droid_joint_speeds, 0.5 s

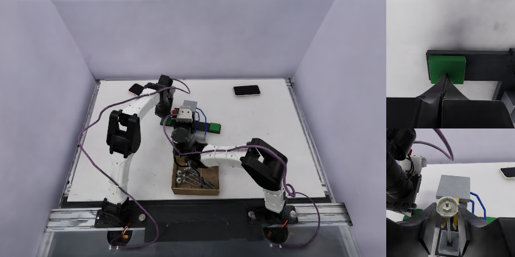R joints 61 111 68 43 66 0, 364 39 206, 100 -8 0, -8 -100 0, 30. L joints -20 133 114 -53 -2 -9, 467 145 42, 30 -6 -95, -18 -98 0, 0. Camera -158 15 926, 53 -1 -85, -2 -100 0

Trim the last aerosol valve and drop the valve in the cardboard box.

[0.00, 0.09, -0.06, 0.06, 0.02, 0.01, 1.00, 0.00, 0.00, 0.00, 0.00, 0.00, 0.00, 1.00]
